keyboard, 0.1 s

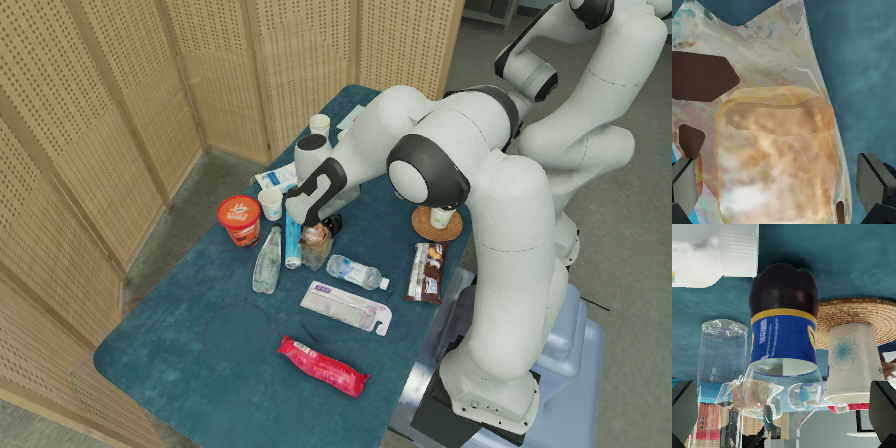R 431 873 1000, -66 57 -49, 60 0 -80, 85. L -48 933 738, 2 100 2, 87 -1 -49, 76. Camera 997, 0 78 63, 100 0 0

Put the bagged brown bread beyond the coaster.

L> f3
